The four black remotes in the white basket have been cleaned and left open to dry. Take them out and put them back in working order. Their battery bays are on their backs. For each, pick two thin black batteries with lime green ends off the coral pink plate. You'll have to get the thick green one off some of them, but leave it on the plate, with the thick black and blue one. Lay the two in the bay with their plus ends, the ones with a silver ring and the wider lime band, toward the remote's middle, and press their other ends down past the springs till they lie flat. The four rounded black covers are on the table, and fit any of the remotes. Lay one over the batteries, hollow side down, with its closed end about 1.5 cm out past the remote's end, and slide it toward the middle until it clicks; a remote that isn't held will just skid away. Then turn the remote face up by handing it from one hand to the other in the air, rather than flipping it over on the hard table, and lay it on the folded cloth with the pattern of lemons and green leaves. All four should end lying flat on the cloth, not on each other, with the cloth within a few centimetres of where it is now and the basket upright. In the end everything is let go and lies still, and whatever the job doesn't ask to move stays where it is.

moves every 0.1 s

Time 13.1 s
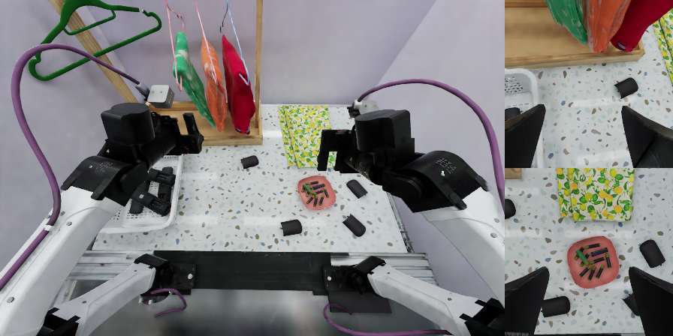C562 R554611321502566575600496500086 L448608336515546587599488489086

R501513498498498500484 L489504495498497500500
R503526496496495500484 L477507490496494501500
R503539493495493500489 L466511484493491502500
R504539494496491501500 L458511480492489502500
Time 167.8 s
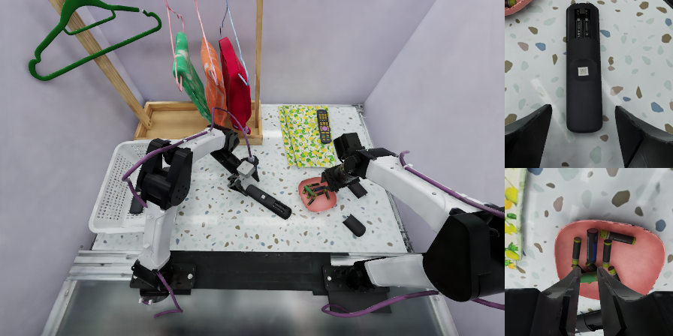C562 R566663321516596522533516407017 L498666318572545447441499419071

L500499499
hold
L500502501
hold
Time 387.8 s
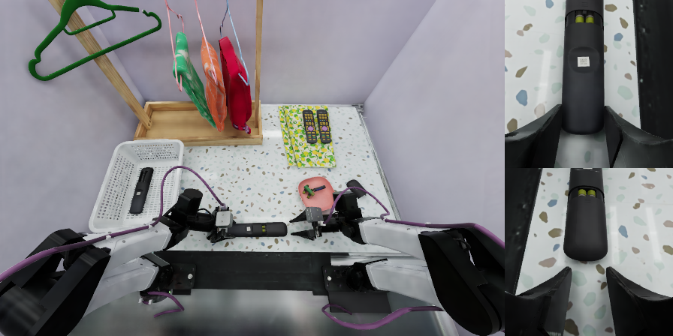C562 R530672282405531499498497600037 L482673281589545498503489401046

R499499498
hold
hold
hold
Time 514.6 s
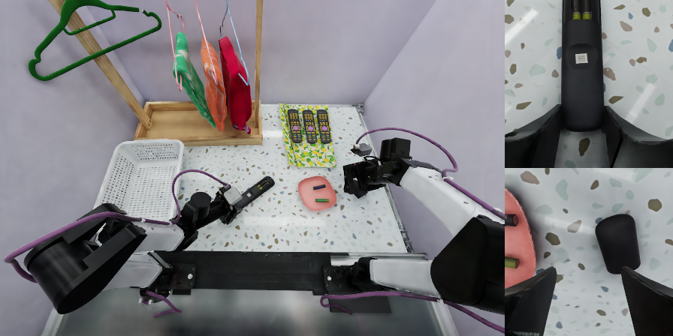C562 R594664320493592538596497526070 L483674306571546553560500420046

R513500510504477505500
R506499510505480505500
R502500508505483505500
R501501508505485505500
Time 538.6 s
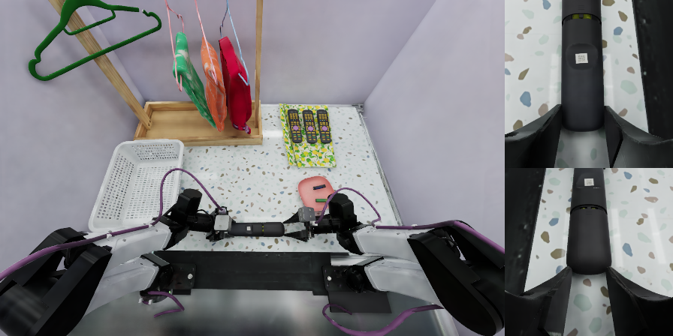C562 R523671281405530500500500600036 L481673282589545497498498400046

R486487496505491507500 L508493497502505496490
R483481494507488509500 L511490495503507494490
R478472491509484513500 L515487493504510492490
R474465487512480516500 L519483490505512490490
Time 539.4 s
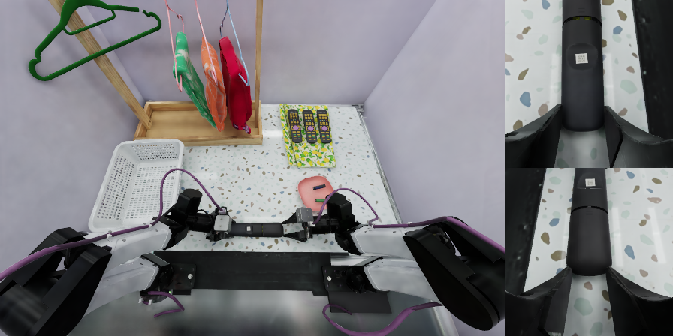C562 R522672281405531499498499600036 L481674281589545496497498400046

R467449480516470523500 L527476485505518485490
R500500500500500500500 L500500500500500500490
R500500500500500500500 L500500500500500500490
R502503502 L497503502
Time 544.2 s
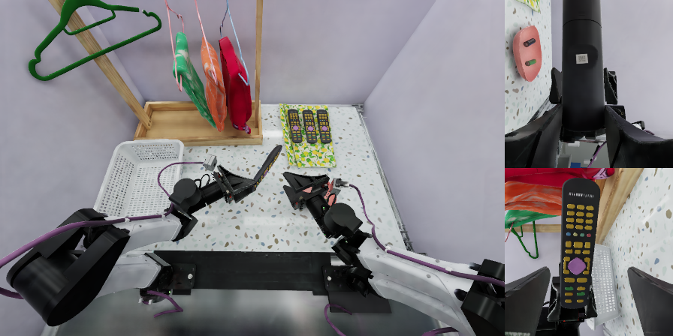C562 R523637315462512592514599493084 L497633309586504552502400505046

R487463513509511514500 L496479513504492495490
R488460513509509513500 L496479511505493496490
R490462512508507512500 L497484509505494497490
R491467510507506510500 L498490505503496498490
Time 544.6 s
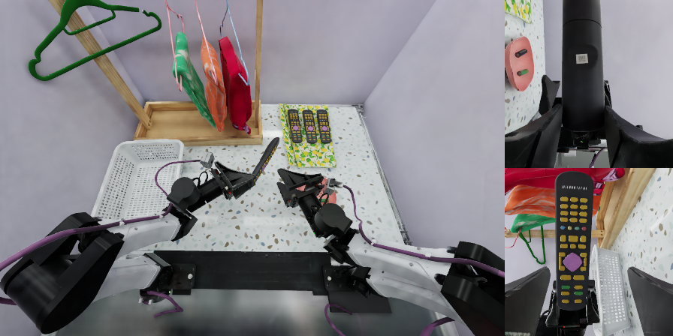C562 R519634317466508594509599495084 L497629312582500557499400502046

R492472509506505509500 L499496502
R491474508506504508500 L500498500
R491474508506504508500 L501498498
R490473508506504508500 L501498498
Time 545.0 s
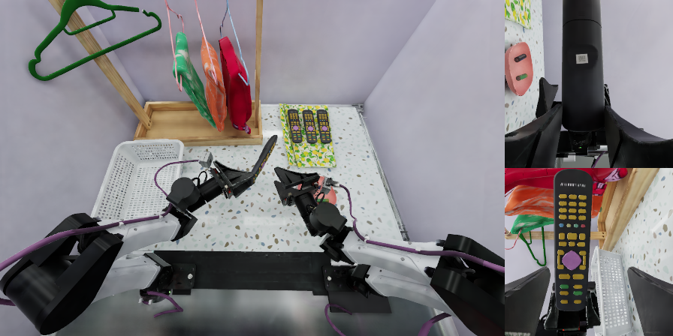C562 R516634318467507594509599496084 L496629313581500559498400502046

R491473507506504508500 L501499498
R495473506505503508500
R498475506505503508500
R499476505505503507500
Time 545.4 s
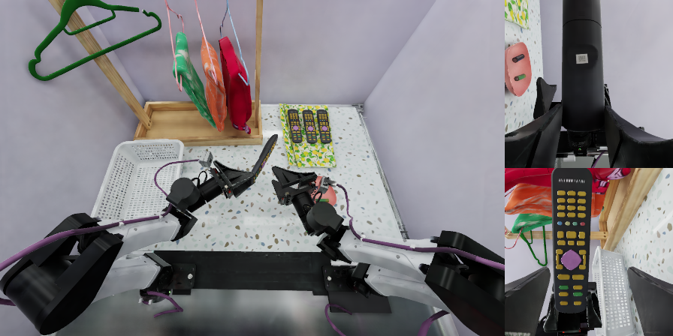C562 R514633318467507594508600496084 L496628313581499558498400501046

R499476505505503507500
R499476505505503507500
R499478504504503507500
R500484502503502505500
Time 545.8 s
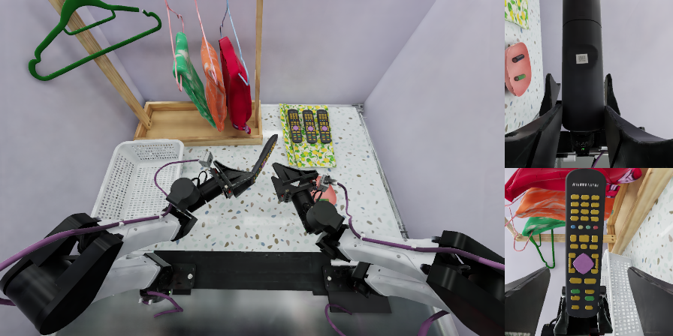C562 R514629319469502595504600499084 L496628313581499558498400501046

R500491500502501503500
R501495500
R500497499
hold
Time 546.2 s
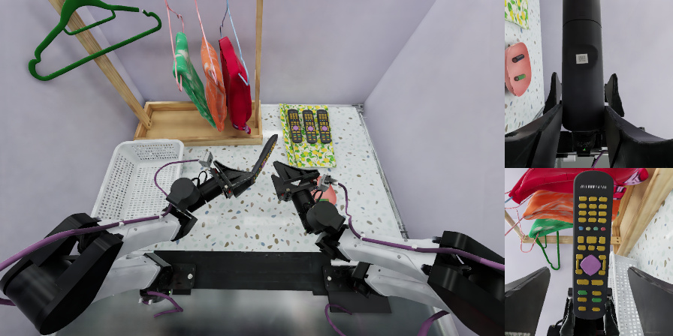C562 R514627319470500595502600501084 L496628313581499558498400501046

hold
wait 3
R495504506497499500500
R491506512495498500500
R489506517495499500500
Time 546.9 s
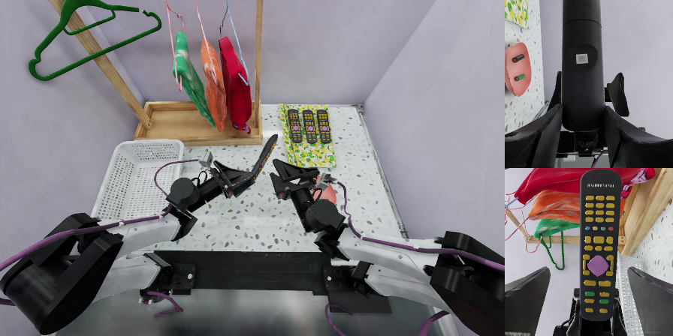C562 R513624321470499595499600501084 L496628313581499558498400501046

R490512520495499498500
R493518519495499496500
R495518519496499496500
R495514516497498497500
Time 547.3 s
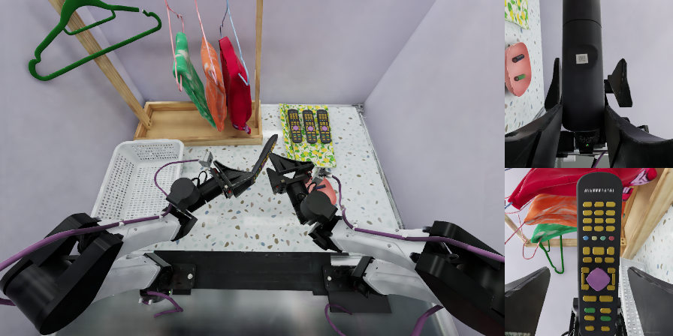C562 R511626326470501595499600499084 L496628313581499558498400501046

R495512515497498497500
R496510511498498498500
R496509511498499498500
R497511511498499498500
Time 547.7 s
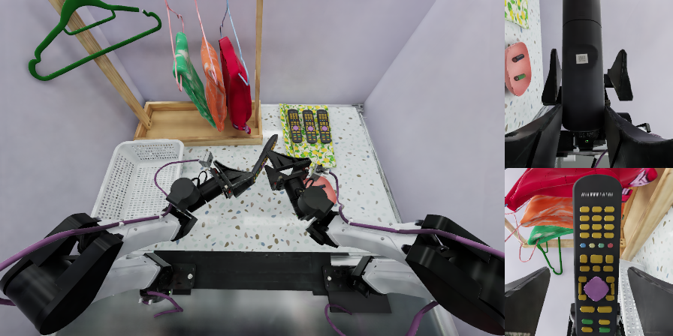C562 R509626328469501595500600499084 L496628313581499558498400501046

R498510510498499498500
R499509510
R498507510
R498507509
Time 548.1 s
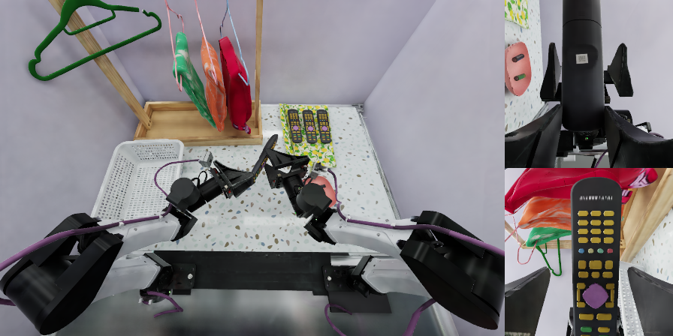C562 R508626330469501595500600498084 L496628313581499558498400501046

R499508508
R500510505498499498500
R501510505498499498500
R501510505498499498500
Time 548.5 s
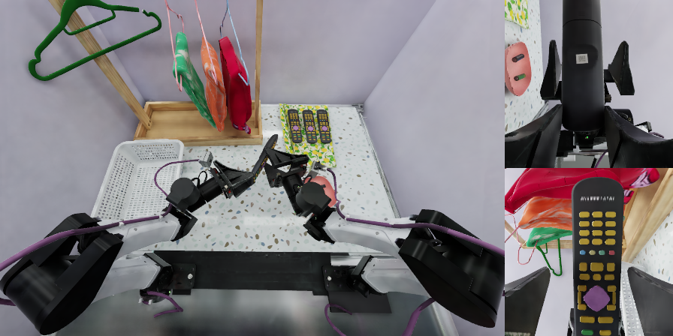C562 R508626331469501595500600498084 L496628313581499558498400501046

R501510505498500498500
R501508504
R499505502
hold
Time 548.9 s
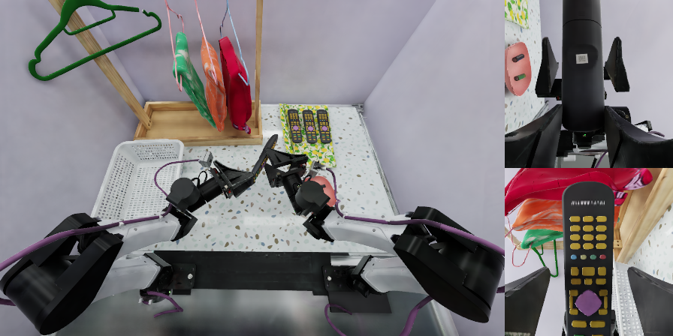C562 R508628332469503595501600497084 L496628313581499558498400501046

hold
hold
hold
R501500500500500500460
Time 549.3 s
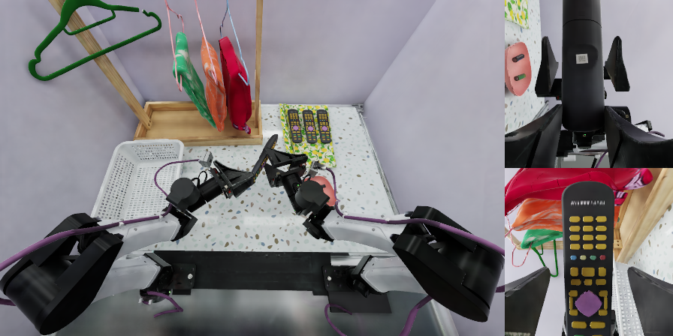C562 R508628332469503595501600497078 L496628313581499558498400501046

R501501500500500500460
R501500500500500500460
R500501500499500499460
R500501500499500499460
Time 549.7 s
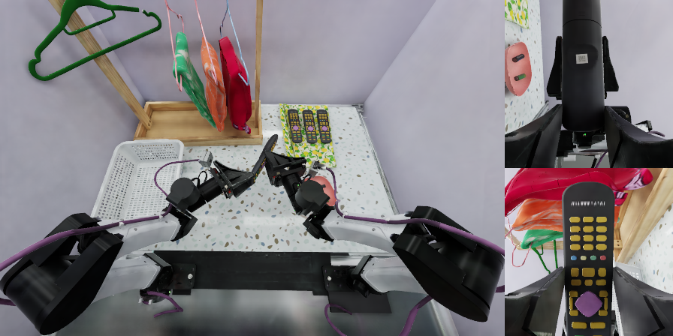C562 R508628332469503595501600497050 L496628313581499558498400501046

R500501500499500499460
hold
hold
hold
hold
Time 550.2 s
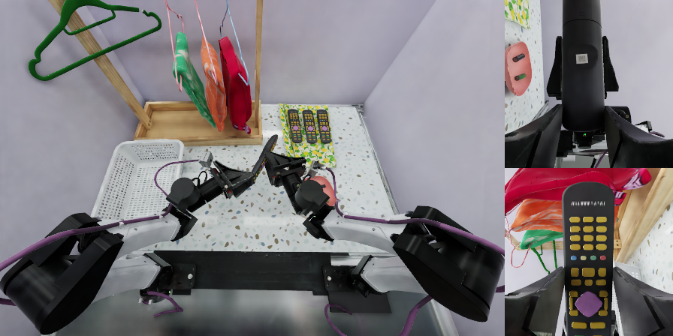C562 R508629332468504595501600496050 L496628313581499558498400501046

hold
hold
hold
hold
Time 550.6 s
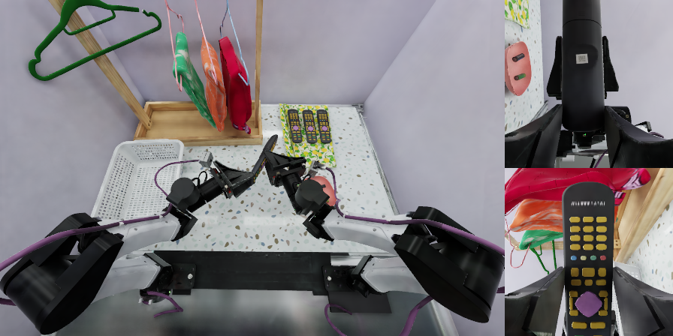C562 R508629332468504595501600496050 L496628313581499558498400502046

hold
L500499499501500500539
L500499499501500500539
L500499500501500500536
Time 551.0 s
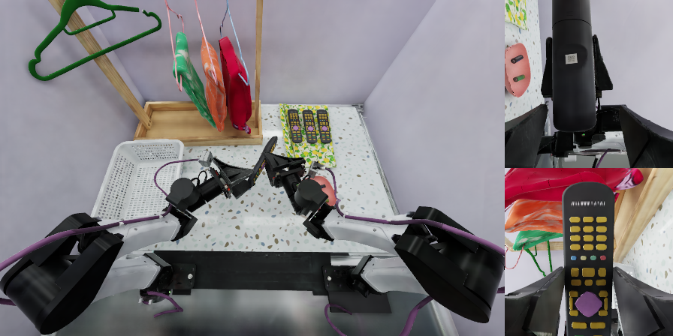C562 R508631332469508595504600493050 L496627313581497558498400499083

R501492499503500502490 L500502500
R500489500504500504490 L500504500
R500489500504500504490 L500504500497500500500
R501489500504500503490 L500504500
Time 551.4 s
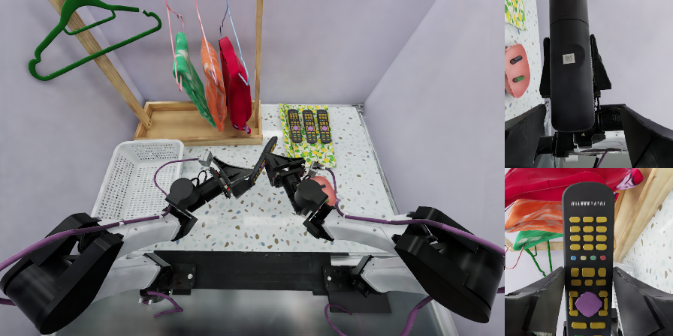C562 R508630332469507595503600494050 L496627313581497558498400498084

R501492499503500503490 L500504500
R501496499 L500504500
L500504500
R501502499 L500504500
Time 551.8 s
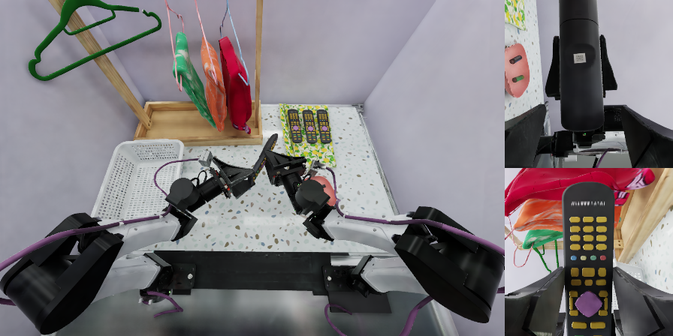C562 R508628332468503595500600497050 L496627313581497558497400498084

R501504499 L500504500
R501505499 L500504500
R501505499 L500503500
R501505499 L500503500
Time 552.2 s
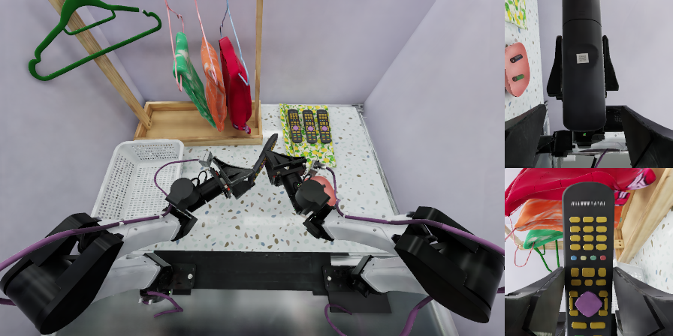C562 R508628332468503595500600497050 L496627313581498558497400500084

R501505499 L500502500
R500504500
R500503500
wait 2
L493501494
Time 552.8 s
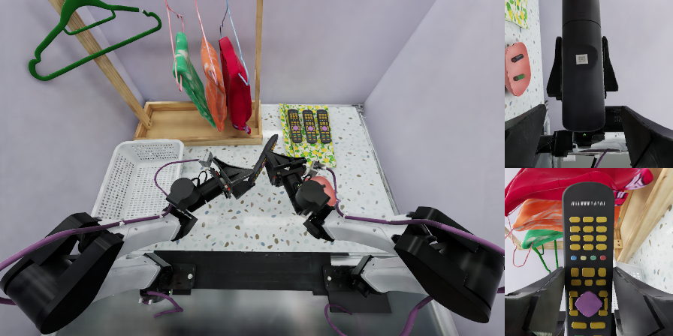C562 R508628332468503595501600497050 L496628313581498558498400500084

L485501489
L475501481
L468494476
L470490479503500498500
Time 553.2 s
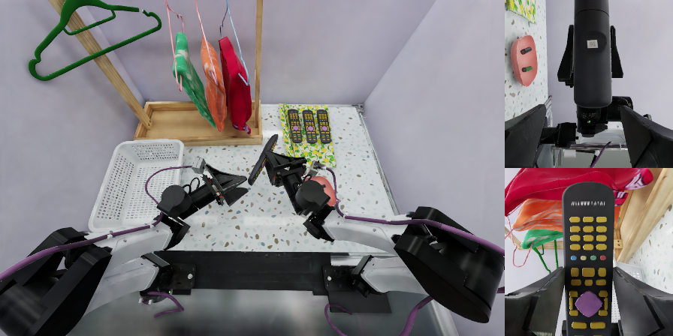C562 R508628332468503595501600497050 L489630308581500559498400502084

L476492481503501499500
L487496488
L493500492
R505504504503495494490 L497500496
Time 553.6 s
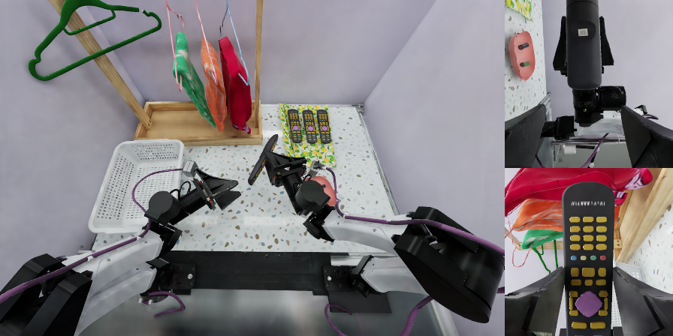C562 R509628332468503595501600497050 L485628304582498558498400501084

R511507508506490490490 L497500498
R516509511510485485490 L497499499
R514508510513481484490 L497498499
R508505505515477483490 L497497500
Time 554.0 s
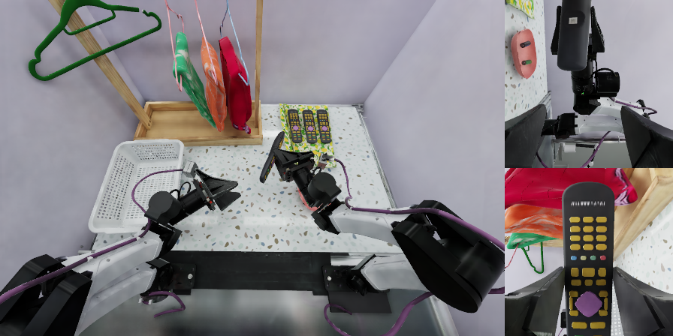C562 R517633338462505592514599501050 L485629304582499557498400501084

R504502502516474483490 L498497500
R504501501517474482490 L499498500
R504500501517473482490
R503498503518473483490
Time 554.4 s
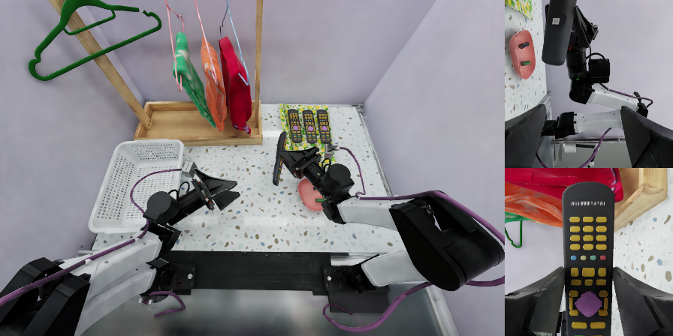C562 R523638340446506584529595512050 L484628304582498558498400500084

R502494506519473483490
R503495507520473483490
R505499507519474482490
R507504506517474481490
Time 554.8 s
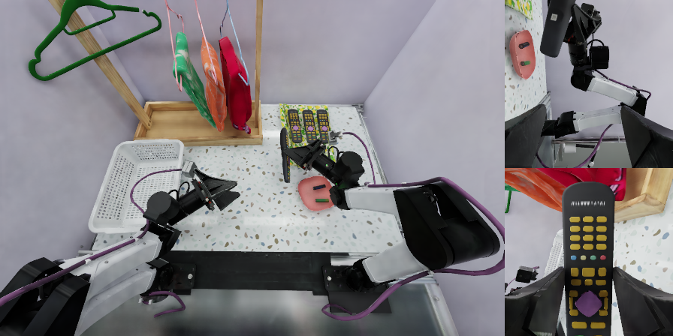C562 R527638344431505572539586532050 L484628304582498558498400500084

R508506506516475481490
R509508506515475481490
R510510506515475481490
R511513506514475481490
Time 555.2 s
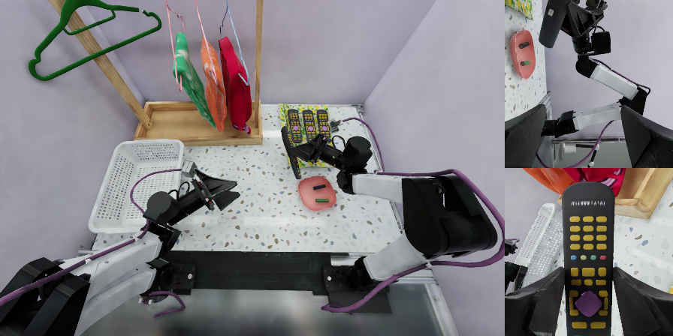C562 R532640347419510558546573551050 L484628304582498558498400500084

R512515506513475481490
R513516505512475481490
R514517503511476481490
R515519501511476482490
